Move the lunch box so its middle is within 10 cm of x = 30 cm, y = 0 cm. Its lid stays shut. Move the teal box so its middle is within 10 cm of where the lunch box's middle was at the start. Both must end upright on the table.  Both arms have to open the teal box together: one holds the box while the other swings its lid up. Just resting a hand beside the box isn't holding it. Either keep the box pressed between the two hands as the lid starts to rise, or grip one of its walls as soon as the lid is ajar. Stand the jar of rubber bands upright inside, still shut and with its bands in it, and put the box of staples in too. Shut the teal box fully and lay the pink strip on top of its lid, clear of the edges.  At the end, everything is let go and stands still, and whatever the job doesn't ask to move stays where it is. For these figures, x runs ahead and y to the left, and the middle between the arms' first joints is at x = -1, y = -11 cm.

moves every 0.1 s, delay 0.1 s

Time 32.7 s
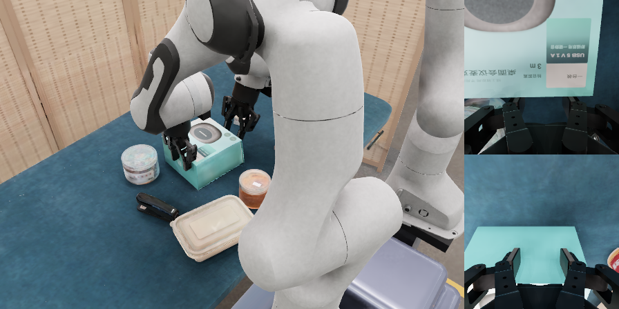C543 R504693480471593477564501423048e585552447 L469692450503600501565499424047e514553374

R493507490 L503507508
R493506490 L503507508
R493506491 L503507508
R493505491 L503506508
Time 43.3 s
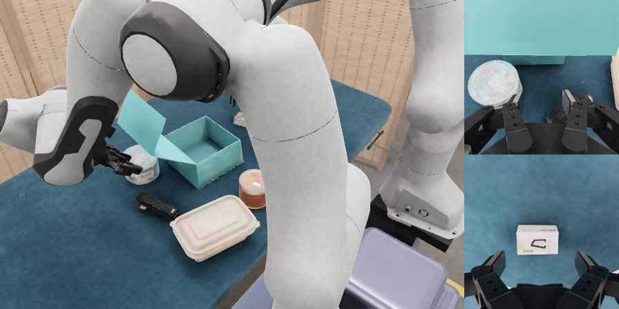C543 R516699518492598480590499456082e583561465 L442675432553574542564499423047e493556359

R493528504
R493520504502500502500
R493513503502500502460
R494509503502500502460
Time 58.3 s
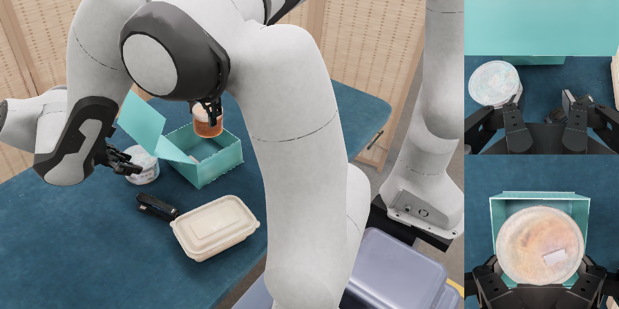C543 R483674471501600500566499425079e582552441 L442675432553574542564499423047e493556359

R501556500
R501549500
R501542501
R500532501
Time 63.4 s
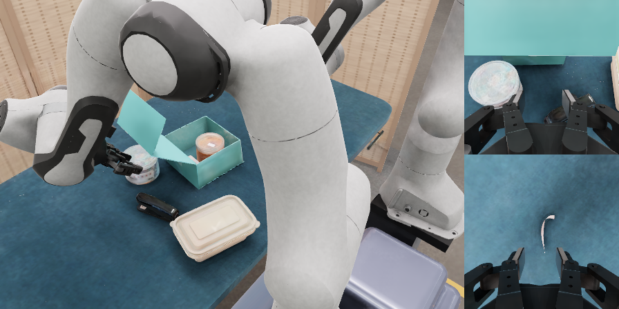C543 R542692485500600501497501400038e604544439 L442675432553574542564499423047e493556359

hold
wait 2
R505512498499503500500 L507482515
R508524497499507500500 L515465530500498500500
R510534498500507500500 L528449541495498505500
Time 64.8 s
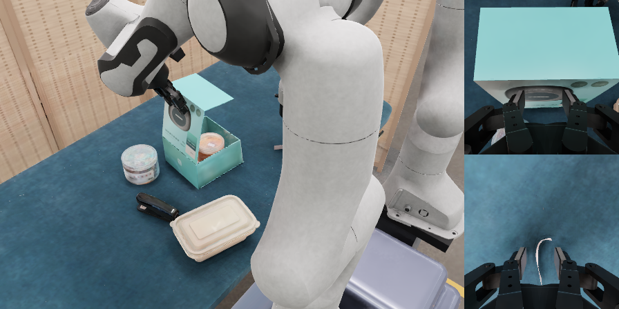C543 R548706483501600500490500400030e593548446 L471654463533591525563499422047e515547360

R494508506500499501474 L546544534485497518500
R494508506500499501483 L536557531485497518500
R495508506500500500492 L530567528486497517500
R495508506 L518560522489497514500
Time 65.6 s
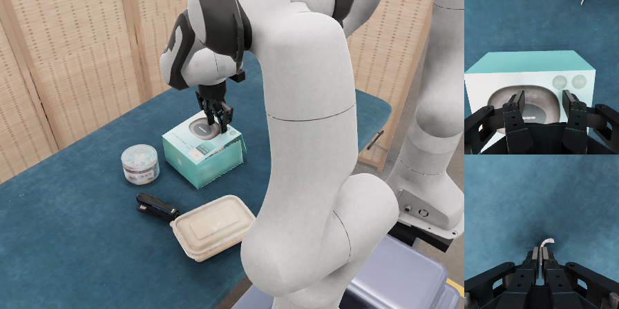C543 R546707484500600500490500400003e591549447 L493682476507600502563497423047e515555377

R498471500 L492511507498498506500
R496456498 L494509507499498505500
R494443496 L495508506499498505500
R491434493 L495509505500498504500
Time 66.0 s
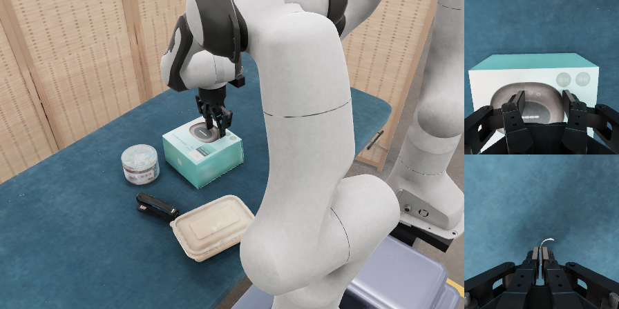C543 R544702486500600500492500400003e595547444 L492685476504600499564497423047e514557380

R490430491 L496511505500498504500
R482434488 L496513505500498503500
R475440487 L496514505500498503500
R465453484 L488499497500498503500
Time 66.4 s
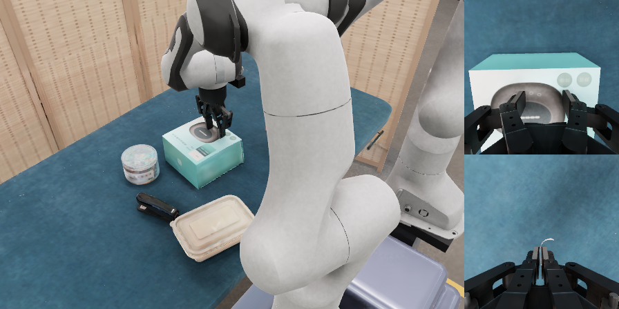C543 R538685485499600500492500400003e607543436 L492685476504600499564497423047e514557380

R458464483 L479483490500498503500
R453476482 L459473472500498503500
R450484483500501497497 L441464454500499503500
R448492484500502497497 L431459437
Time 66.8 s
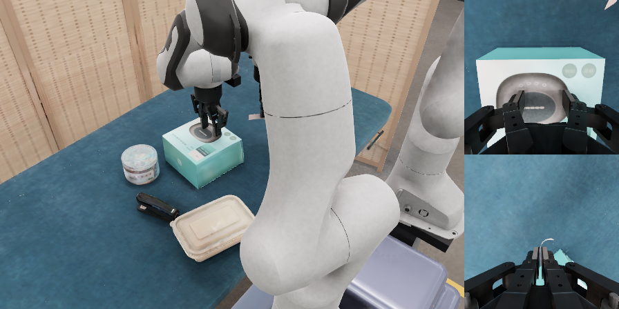C543 R525674480497600501492501400003e609542433 L486683475502600500565498424047e513556378

R446497485499502497497 L430457427
R444500486499502496497 L435458423
R443501486499502496497 L439460424
R442501486499503496497 L444462427
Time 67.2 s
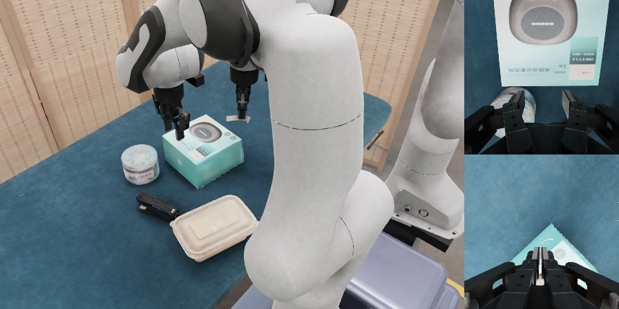C543 R509673476497600501493501400003e600544435 L462673458501600500565500424047e512550368

R442501487499503497497 L446463430
R448500489500503497497 L456469441
R453499491500503497497 L465473451
R463498493500503497497 L483483469
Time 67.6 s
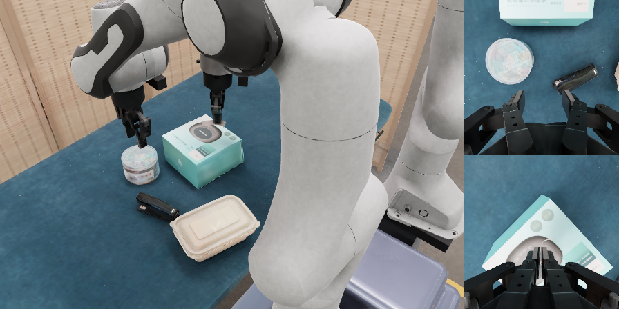C543 R492673472497600500493500400003e589548438 L442663440500600500565500424047e513547359

R470497495500503497497 L497489483
R482496498501502497497 L505494493
R491495500501502497497 L508496496
R498495501501502497497 L508496496
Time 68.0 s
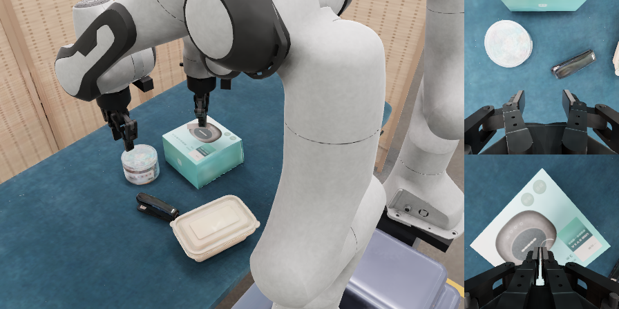C543 R483674470497600500493499400003e583552439 L438661435500600500565500424047e513546357

R501494501501503497497 L508496496
R502494501501503497497 L507496496
R503493501501502497497 L505496496
R502494501501502498497 L503497496
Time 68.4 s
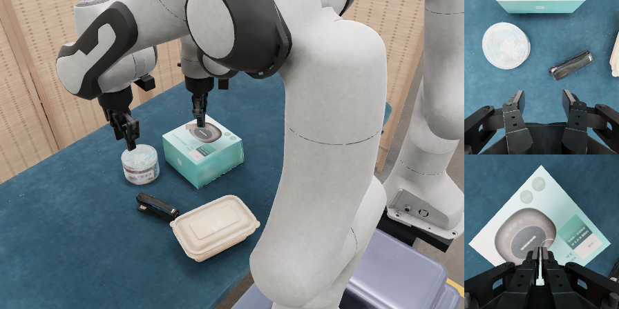C543 R482674470499600499492499400003e582552439 L439660435501600500565499424047e514546356

R502495502 L501499497
R502497502 L500500498
R503498502
R503499502
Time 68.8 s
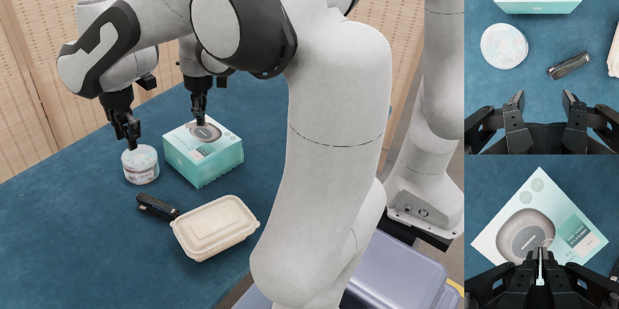C543 R482673470500600500491500400003e582552439 L440659434501600499565499424047e515546355

R502499501
R502499500 L499501501
R502499500 L499501501
R502499499 L499501501
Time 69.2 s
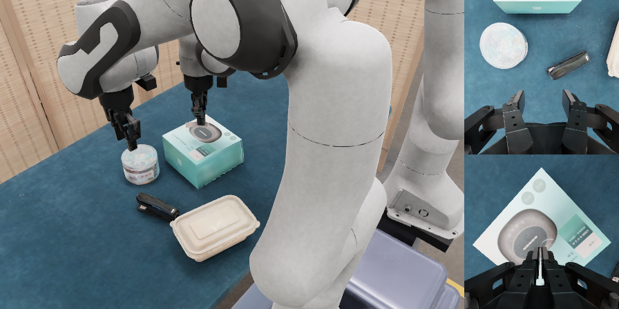C543 R482673471500600500490500400003e582552439 L440660433501600499565499424047e515546355

R502499499 L499501501
R502499499 L499501501
L499501501
R502500500 L499501501
R502501500 L499501501
R502501500 L499501501
L499501501
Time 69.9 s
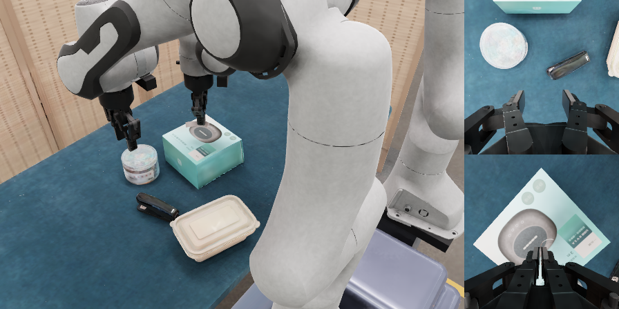C543 R482673471500600500490500400003e582552439 L440660433501600499565499424047e515546355

L499501501
L499501501
L499501501
L499501501
R498511498 L499500501
R498521496 L498500501
R497528496 L498500501
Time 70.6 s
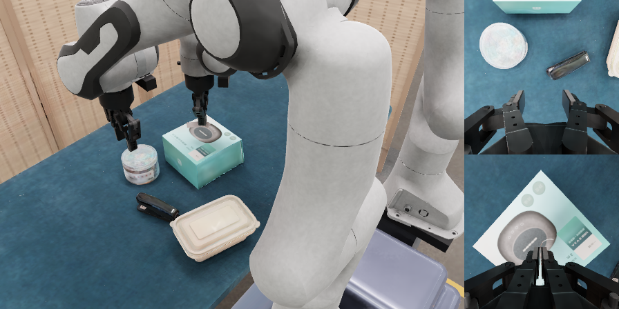C543 R483673470501600500490500400003e582552439 L440660433501600499565499424047e515546355

R495532498 L498500501
R493529500 L498500502
R492525501 L499500502
R491519501 L499499502
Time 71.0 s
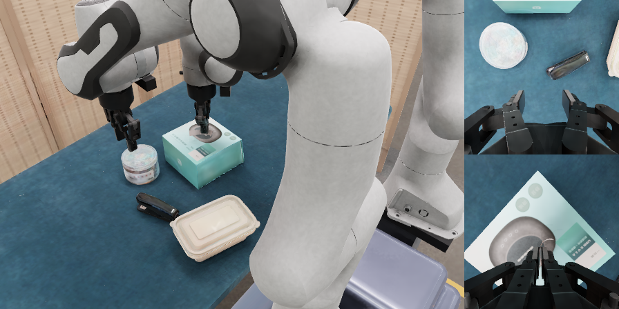C543 R484680469501600500491500400003e580553440 L440660433501600499565499424047e515546355

R492515501
R492510501501500501533
R492508501501500501533
R492506501501500501530
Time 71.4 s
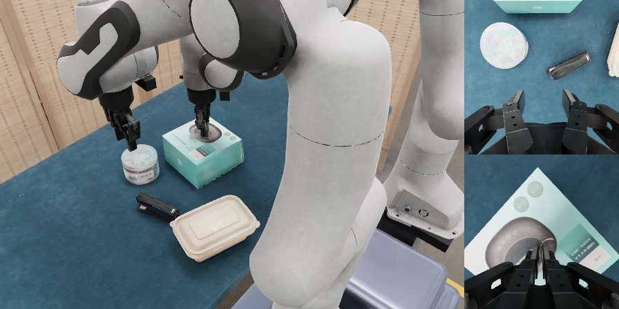C543 R484682469501600500491500400010e578554440 L440660434501600500565499424047e515546355

R492506501501500501522
R492501502500500501514
R492496502500501501505
R492484502
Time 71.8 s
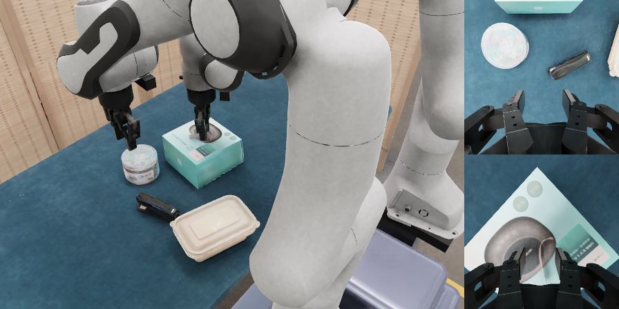C543 R484682469501600500492500400036e579554440 L440660434501600500565499424047e515546355

R492472502
R494459502
R495451501
R496453500
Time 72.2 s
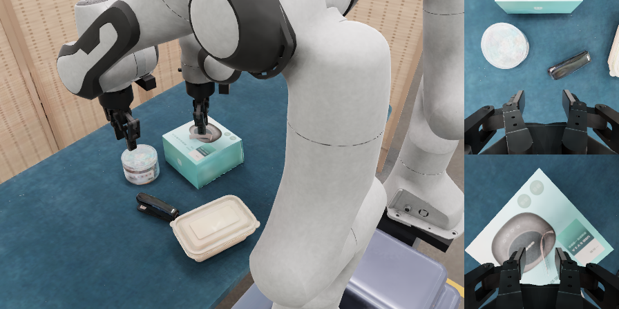C543 R483675470500600501491501400036e581552439 L440660434501600500565499424047e515546355

R496459499
R496471499
R496482499
R496491499
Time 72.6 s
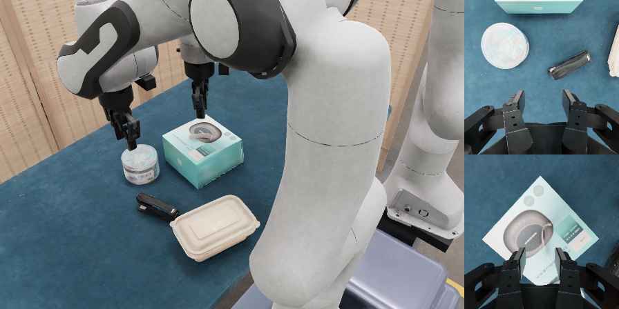C543 R483663470500600501491501400036e587549437 L440660434501600500565499424047e515546355

R495497499
R495499499
R495500499
R494500499
R494500499
R494500499
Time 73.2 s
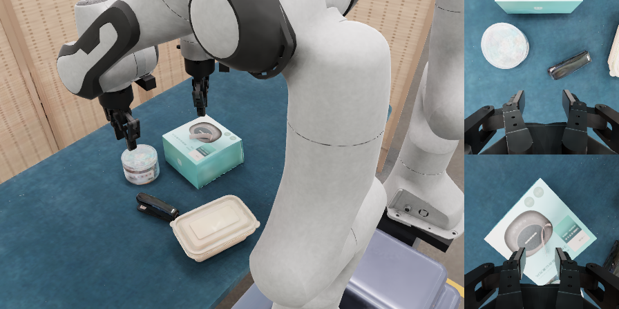C543 R484661470500600501491501400036e588549437 L440660434501600500565499424047e515546355

R494501500
R495502500
R496503500
R498503499
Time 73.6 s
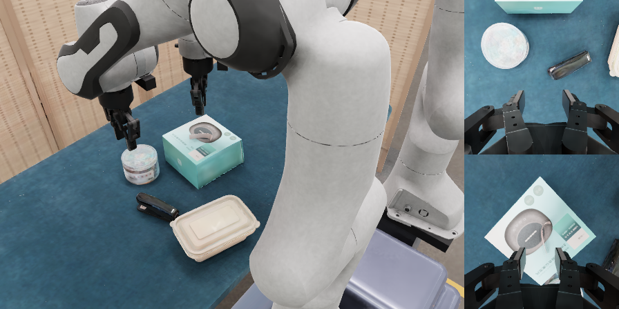C543 R483661470500600501491501400036e587549437 L440660434501600500565499424047e515546355

R499502499
hold
hold
hold
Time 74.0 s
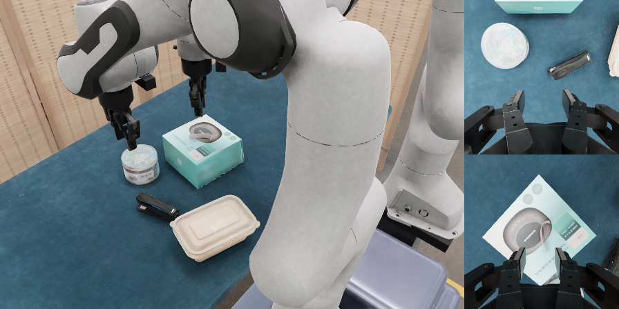C543 R482662470501600500491500400036e586549437 L440660434501600500565499424047e515546355

hold
hold
hold
hold
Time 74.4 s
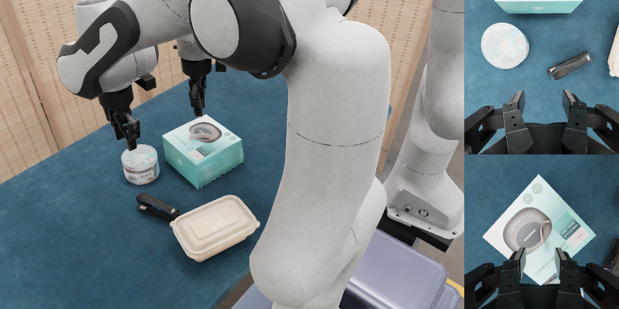C543 R482662470501600500491500400036e586549437 L440660434501600500565499424047e515546355

hold
hold
hold
hold
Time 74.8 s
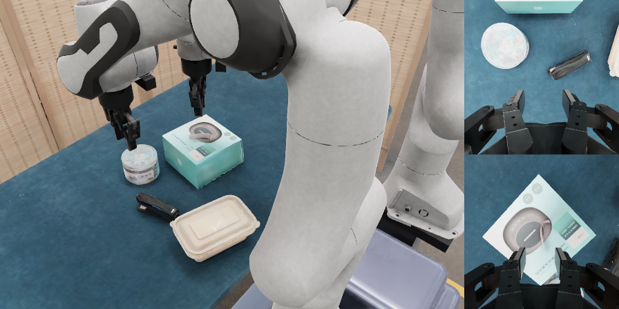C543 R482662470501600500491500400036e586549437 L440660434501600500565499424047e515546355

hold
hold
hold
hold
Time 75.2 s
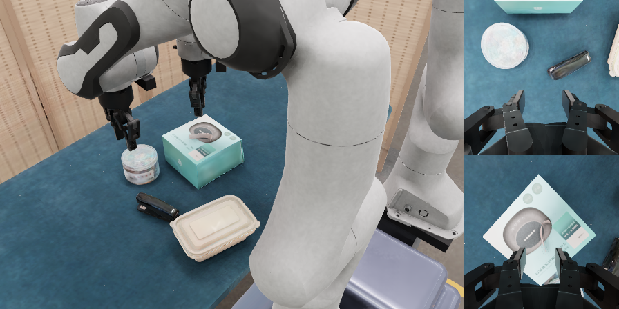C543 R482662470501600500491500400036e586549437 L440660434501600500565499424047e515546355

done
